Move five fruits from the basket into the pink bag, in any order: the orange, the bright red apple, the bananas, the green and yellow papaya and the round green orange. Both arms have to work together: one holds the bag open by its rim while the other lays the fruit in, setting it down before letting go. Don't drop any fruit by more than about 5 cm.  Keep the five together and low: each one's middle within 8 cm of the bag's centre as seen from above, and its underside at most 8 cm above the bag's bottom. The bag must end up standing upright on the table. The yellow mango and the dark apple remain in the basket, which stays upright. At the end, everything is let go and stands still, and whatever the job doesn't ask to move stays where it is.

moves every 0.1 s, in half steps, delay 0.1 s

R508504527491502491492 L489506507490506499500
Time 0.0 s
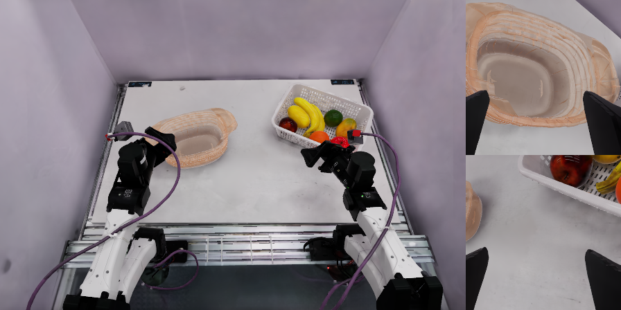C559 R561697366466525591584552517085 L437680366497528596580443520084

R518508555483504483492 L477512516478512496500
R525504580478506476487 L466516524470518496500
R532494594478508472492 L470504526468526496500
R534482593484508473487 L484496523472534494500
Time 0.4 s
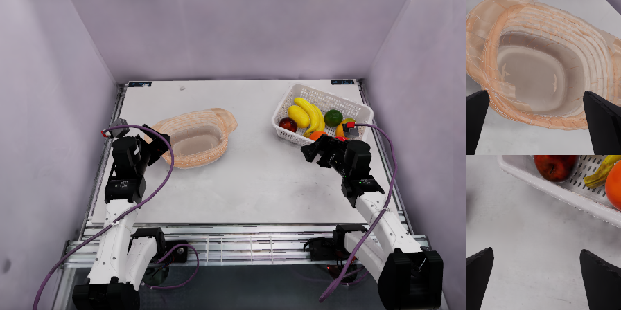C559 R563703374470542585588548508071 L430686370498543590578444529084

R536474591488506471492 L491496519474536494500
R538480593486508471489 L489500517472536494500
R538492589480508469494 L489502515472536496500
R538498587476508466493 L487500515472534496500
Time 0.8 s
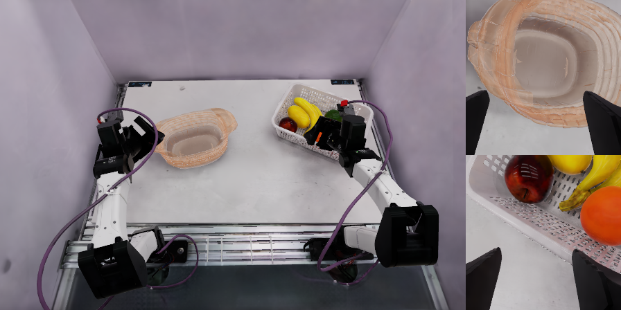C559 R568703390479555581594535500058 L425690374512560579579446530084

R538496585472508464500 L487504513472534496500
R538498583470508464494 L485508509470532494500
R539500579470508464500 L483510509470532494500
R537504569470508466494 L486510505472530494500
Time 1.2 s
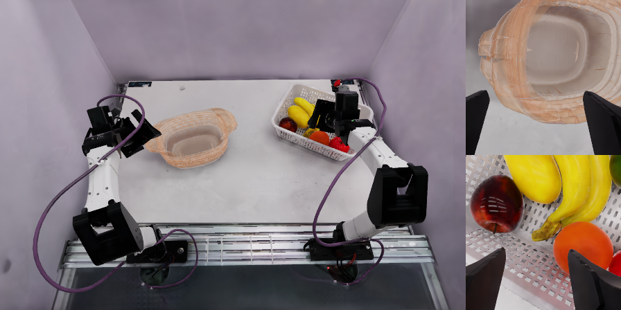C559 R573703404491567574597522493052 L422693378521571567580448529084

R530506556472506470500 L488508503474528494500
R525502544476506474500 L492502497480524495500
R515498521483502481500 L496494496488518495500
R511494517485502483500 L498492494490516495500
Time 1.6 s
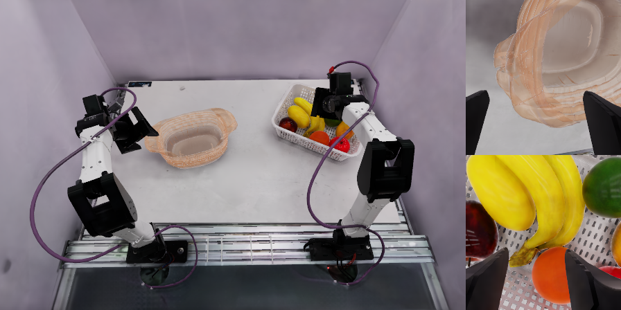C559 R577705413501576565599509488049 L419697379529579555582450528084

R509492515489500485500 L498490496492514495500
R506488524491500487500 L496488502492512495500
R504490522493500489500 L496490502494510496500
R505492516493500489500 L496490500494510496500
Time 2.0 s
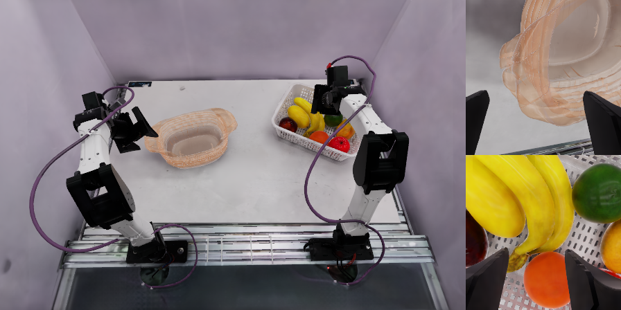C559 R579706416506579561599503487049 L418698379532581549583451528084

R503490516493500489500 L496488500496510496500
R503488518495500490500 L496486502496510496500
R503488518495500490500 L496486502496508494500
R499488512497500492500 L500484502498506494500
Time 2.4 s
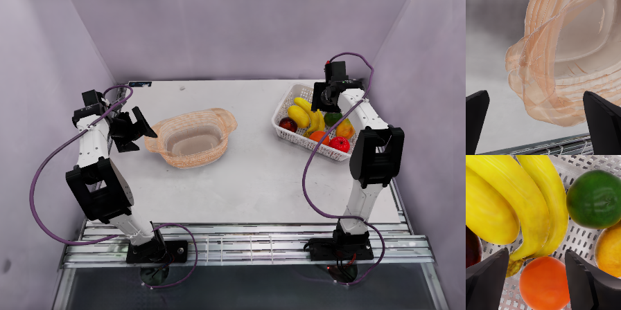C559 R580707419509581558599499486049 L417699380533583545583452527084

R498488506498500494500 L500484500500506494500
R496486502 L502482498502504496500
R496484504 L502480500504504496500
R496484506 L502480502504504496500
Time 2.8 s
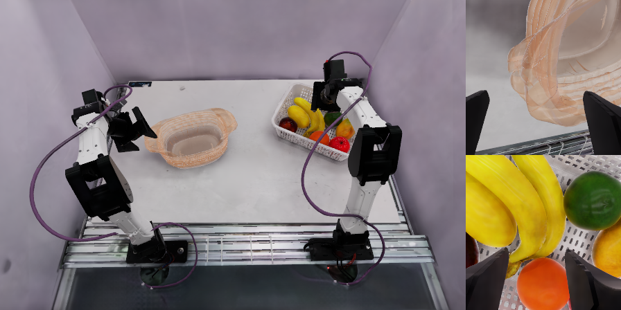C559 R580707419510582556599498486049 L417700379534584543583452527084

R496482506 L502480502504504496500
R496484506 L502482502504502496500
R498490504 L502488500
L502496498
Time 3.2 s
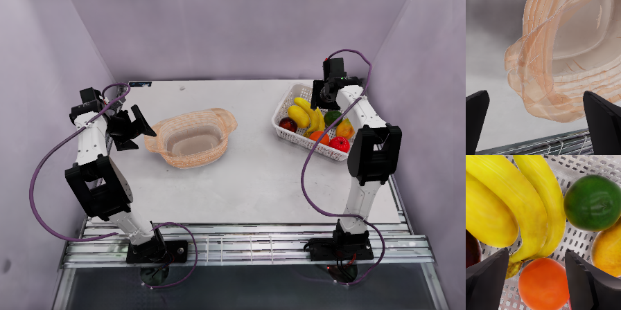C559 R579705419511581558599497486049 L417698380536582544583450526084

hold
hold
hold
hold
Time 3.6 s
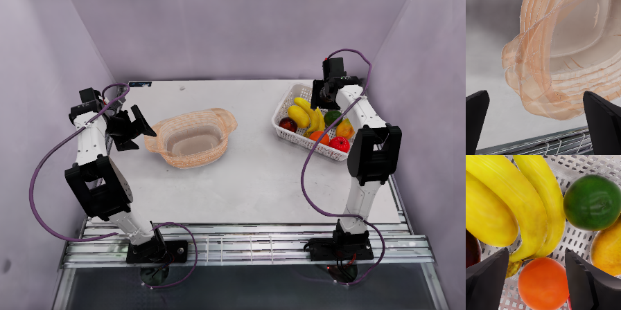C559 R580705419511581557599496486049 L418697380536582544583450525084

R498526498498510502494 L506514506
R496554494494520502494 L511530513
R495576492494524504495 L517546517
R493592487494524504500 L523558520
R497580488494520504500 L523554514
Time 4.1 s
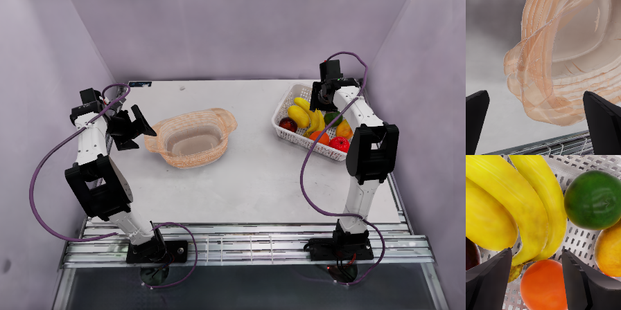C559 R579712418515583554598495480044 L418700381536582545583450524084

R500566494500516502500 L521548515
R502550502504512502500 L515544515
R502546502504508502500 L513544511
R500542500504506502500 L513544509
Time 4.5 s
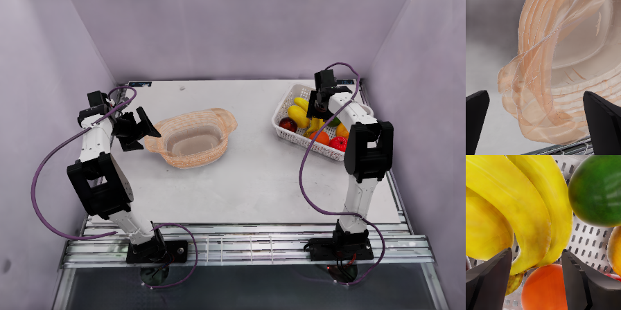C559 R579720417517584552597495476044 L420704383537581546583449523084

R500540500504504502500 L514540507494498502500
R500534498 L512534505496498502500
R500530498 L512536503496498502500
R500528498 L512538501494496502500
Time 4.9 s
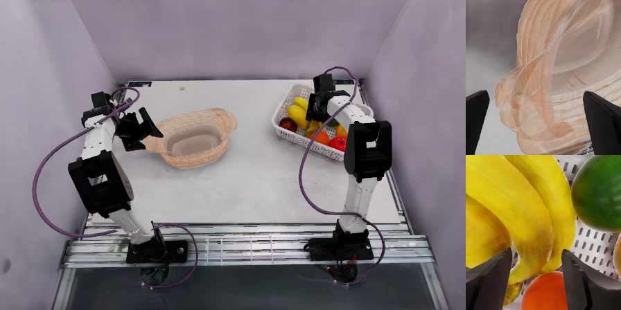C559 R579723418517583553597495475044 L421706384537581546583449523084

R500530496 L514540501494496502500
R501534492 L516542501494496502500
R501530492 L514538501494498504500
R499528492 L508534499494496504500
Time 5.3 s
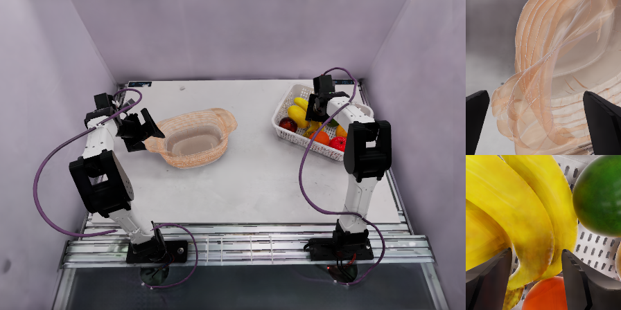C559 R579724418518583554597495475044 L422708385538581546583449523084

R499526492 L506528498494496504500
R499526492 L504526496494496504500
R499524492 L504526494494496504500
R499526490 L504526494494496504500
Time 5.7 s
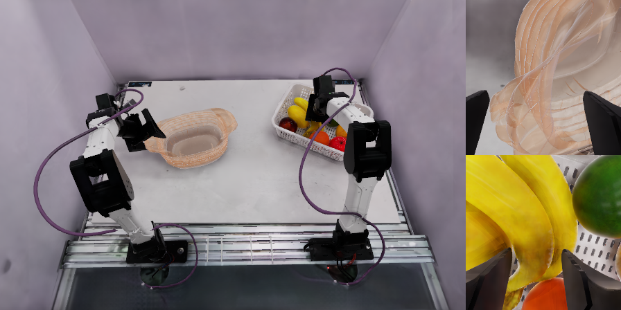C559 R579724418518582554597495475044 L422709385537581546583449523084

R499522492 L504524496494498502500
R499518490 L502514498
R497512492 L500506502
R496506496
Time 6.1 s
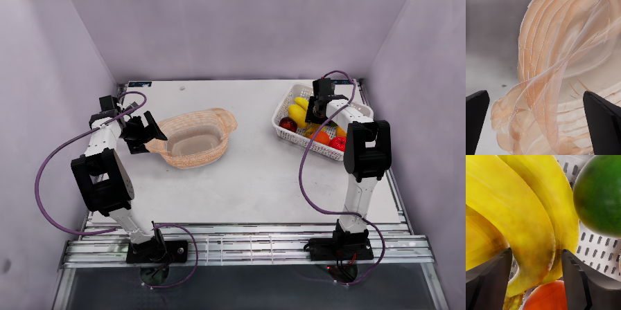C559 R580727417519583553596495473044 L423711385536582544583450526084

R496496500
R496496500
R496496500
R498496500
R498496500
R500496500
R498496500
R498496500
R498496500
R500496500
R500496500500500500460 L502500498500500500460
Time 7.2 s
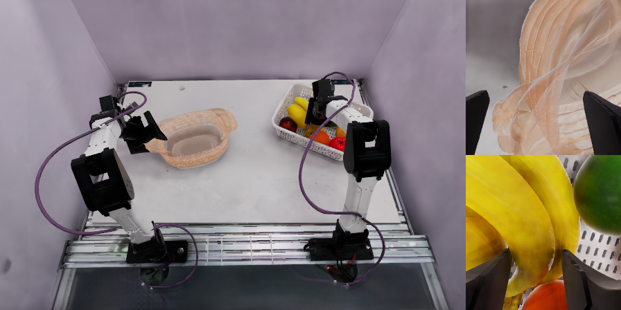C559 R580727417518583553596496473044 L423711385535582544583451526084

R500496500500500500460 L502500498500500500460
R500498500498500500464 L502500498500500500460
R502500498498502500469 L500500498500500500460
R502498500498502500469 L500500498500500500460
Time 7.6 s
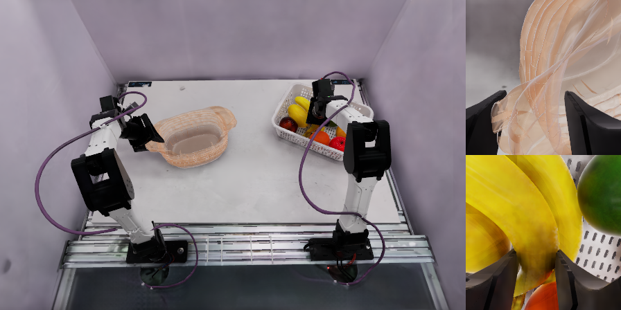C559 R579727417518583553596496474031 L423712385536582544583450526052

R502498500498502500470 L500500498500500500460
hold
hold
hold
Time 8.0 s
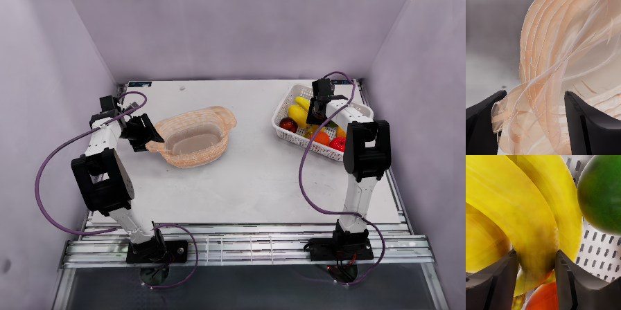C559 R579727417518584552596496473031 L423712385536582544583450526052

hold
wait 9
R498486500
R496472498
R494454496
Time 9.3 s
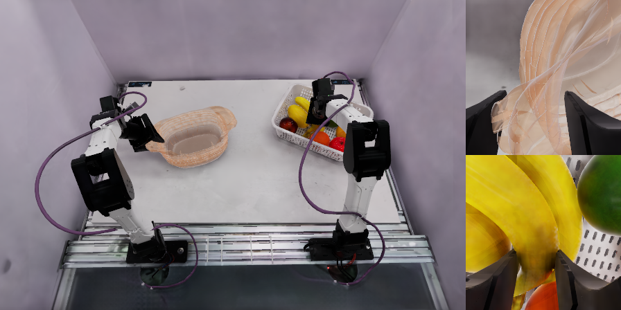C559 R579726417518584551596496473031 L423712385536582544583450525052

R492436493
R492414493
R495394492
R497380492
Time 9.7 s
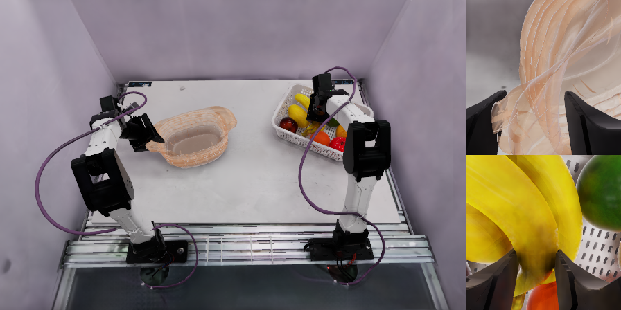C559 R578720418517584551596496474031 L423712385536582544583450525052

R499374488
R499366482
R500362476
R500398474
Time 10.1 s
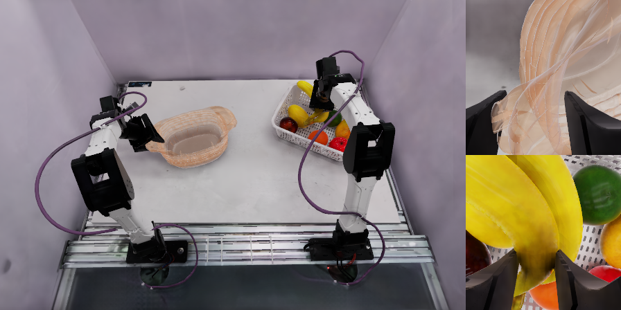C559 R578701420517582554596497473031 L423712385536582544583450525052

R500446470
R500498468488500497490
R500512470488500497490
R499506482494500500490
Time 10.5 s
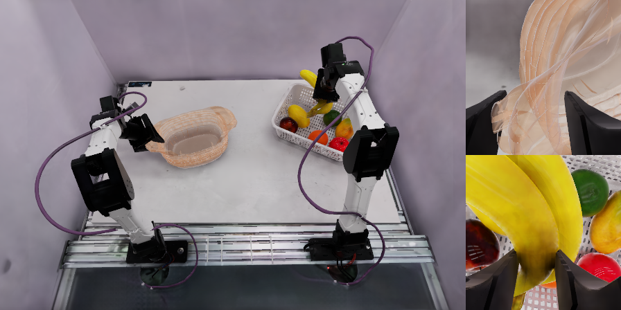C559 R578694419517583554596497473031 L423712385536582544583450526052

R499504486
R499502488
R499502490
R498496494
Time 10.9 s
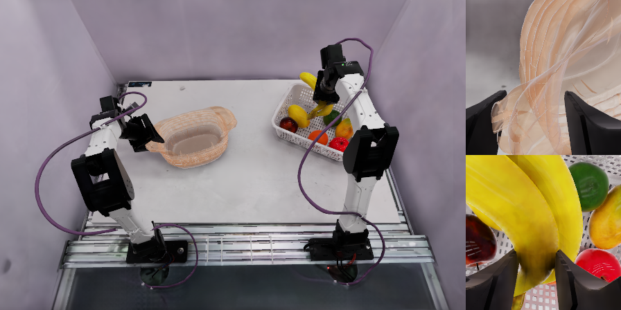C559 R578695417517584551596496473031 L423712385536582544583450526052

R498492496
R500488498
R500488498
R500486500
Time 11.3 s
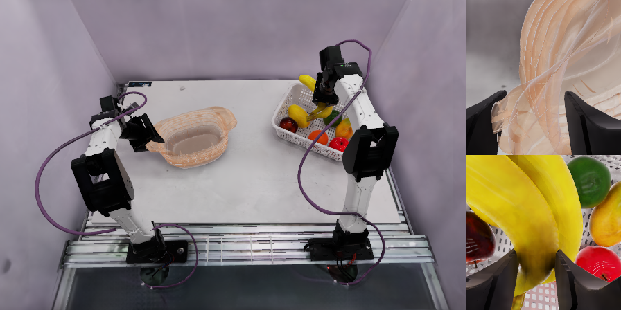C559 R578696417517584551596496474031 L423712385536582544583450526052

R502486502
R502490502
R502496502
hold
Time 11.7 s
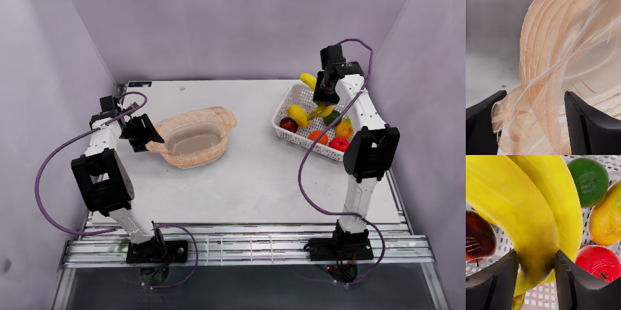C559 R578694417517584552596497473031 L423712385536582544583450526052

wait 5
R474462500504492498490
R448422496508486497490
R422406493512478495490
R410408492517472493490
R413452482511468491490
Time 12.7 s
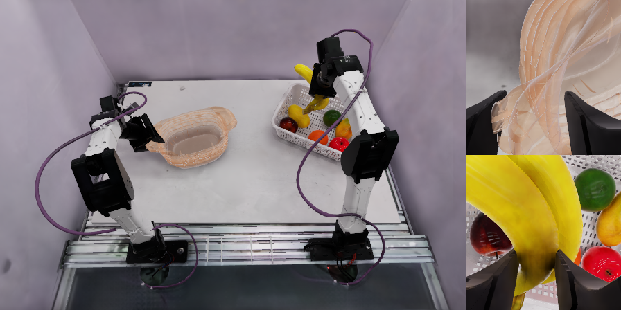C559 R565681417511578561599499484031 L423712384536582544583450526052

R421474477507466486490
R423480481511466487490
R419482486515466487490
R414486494519466489490
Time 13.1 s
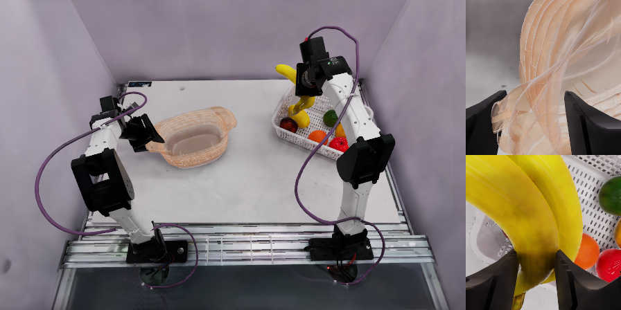C559 R552679413503576565600495501031 L423712384536582544583450526052

R414490500521466489490
R414490502521466491490
R414488504523466492490
R412484504523466492490
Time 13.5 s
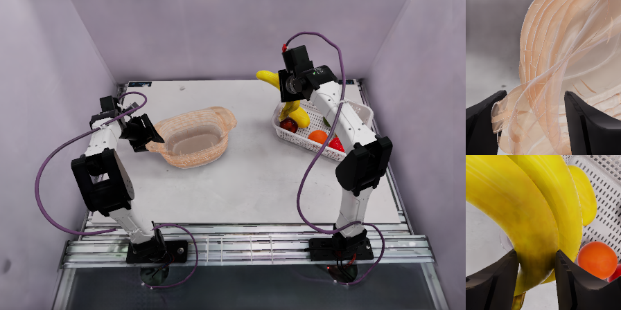C559 R540680411495572569599492515031 L423712384536582544583450526052

R408484504523466492490
R408482504523466492490
R408484502523466492490
R410488500523468492490
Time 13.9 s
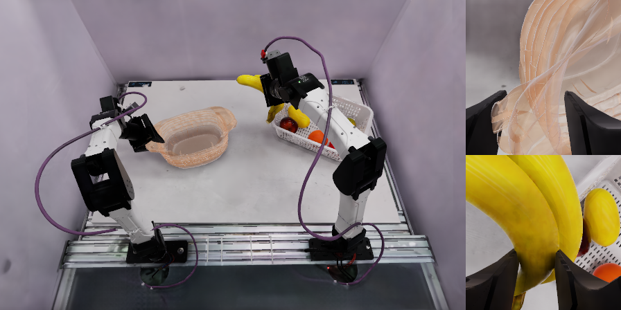C559 R526679409485567573594488531031 L423712384536582544583450526052

R410490500523468492490
R408490502523466492490
R406490501523466494490
R404494503523466494490
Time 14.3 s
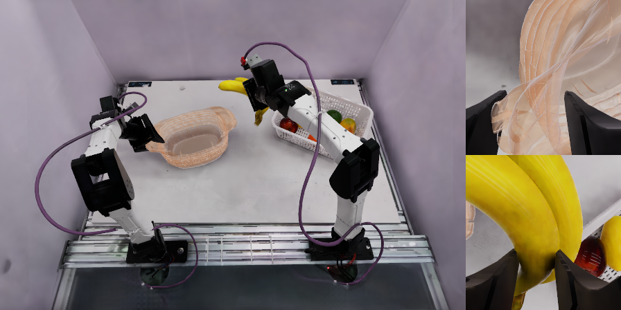C559 R513678407474561575588482545031 L423712384536582544583450526052

R400504503521466491490
R396512503517464491490
R391522505515464489490
R389524504515462489490
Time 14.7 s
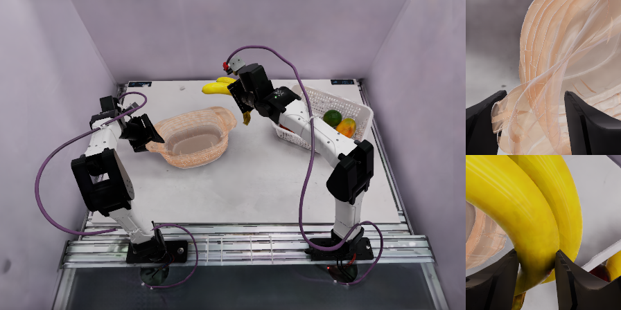C559 R498678405464556575578474557031 L423712384536582544583450526052

R387512504519462491490
R384498502520460495490
R382490502522460498490
R380490502522460498490
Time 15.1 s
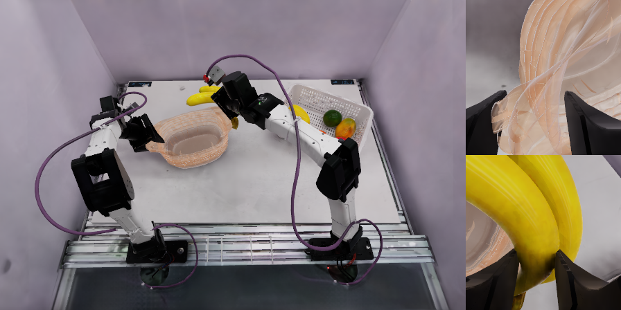C559 R486679403455553572568468566031 L423712384536582544583450526052

R382496502520460495490
R382506498520458495490
R384514496520456495490
R394536495517454491490
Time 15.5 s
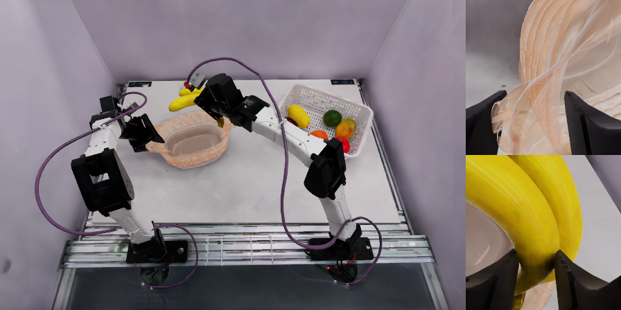C559 R472679402444549567555461574031 L423712384536582544583450526052

R398548495515452487490
R418566498507458482490
R436582498498464478490
R458596495492470473490
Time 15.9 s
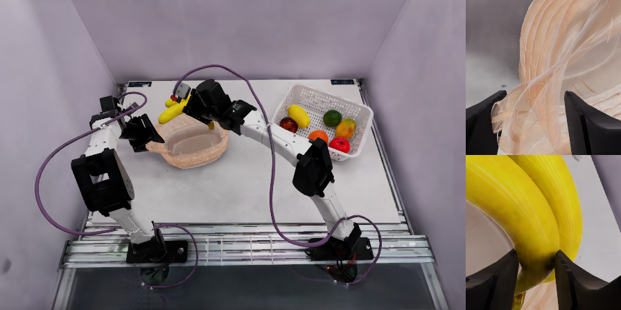C559 R461686402437550559539455580031 L423712384536582544583450526052

R478606494488472471490
R491618489484474469490
R499622492484476471490
R498620496486478473490
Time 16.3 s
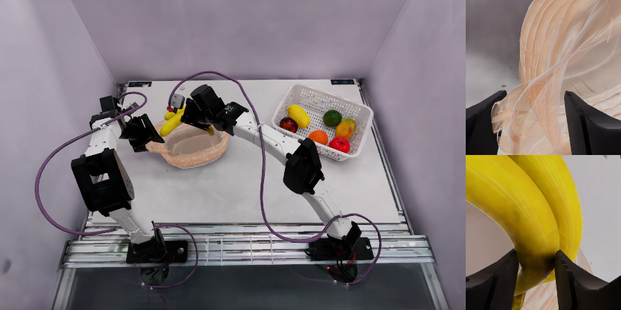C559 R460699401439561550525455586031 L423712384536582544583450526052

R500612498486480477490
R498592498489484483490
R496580500493488489490
R498568504494492496490
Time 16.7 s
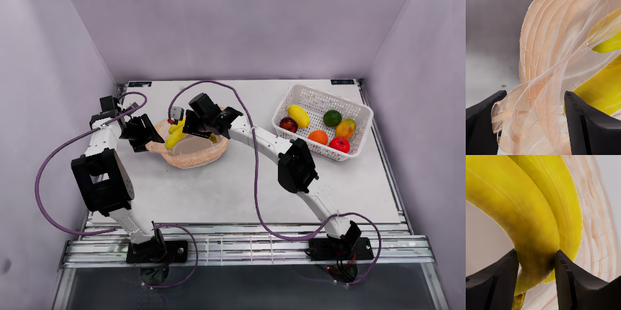C559 R460710400442569543516458589031 L423712384536582544583450526052

R498568504496492498490
R496566504496494500490
R493550508498494502490
R491534511500494504490
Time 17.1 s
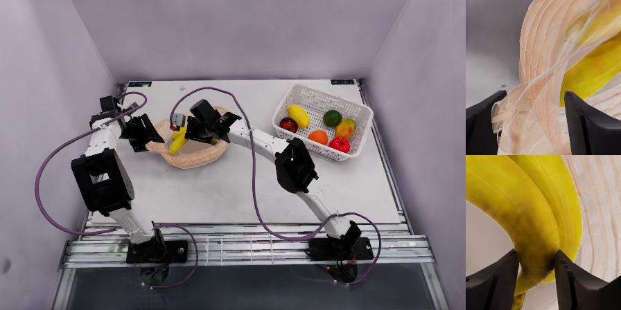C559 R461719398444572541514459590031 L423712384536582544583450526052

R489528511502494504490
R493534510500494502490
R495542508
R496538506
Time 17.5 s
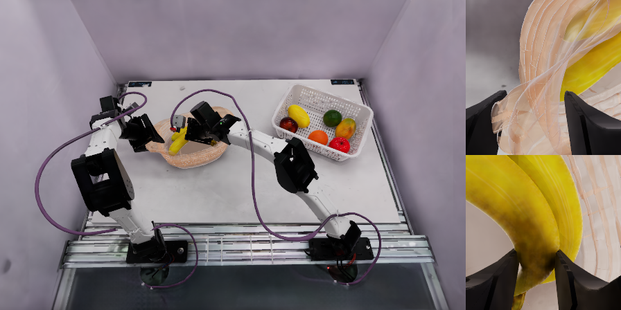C559 R460720399443571542514459590031 L423712384536582544583450526052

R495534508
R498534506
R498530506
R498530506498494500514
